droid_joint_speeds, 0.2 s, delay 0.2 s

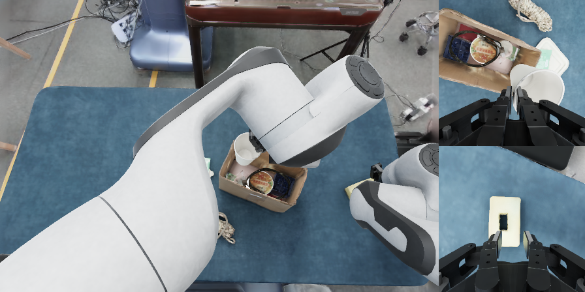R joints -13 4 -18 -143 -24 155 12, 427 -531 134, 5 -26 -96, -93 -37 5, 31. L joints -33 21 -14 -90 19 102 85, 494 -154 290, 9 24 -97, 1 97 24, 7. Camera 252 -42 870, 39 -1 -92, 2 -100 1

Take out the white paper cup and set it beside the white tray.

[0.00, 0.00, 0.00, 0.00, 0.00, 0.00, 0.00, 0.64, 0.00, 0.00, 0.00, -0.01, 0.00, 0.00, 0.00, 0.92]
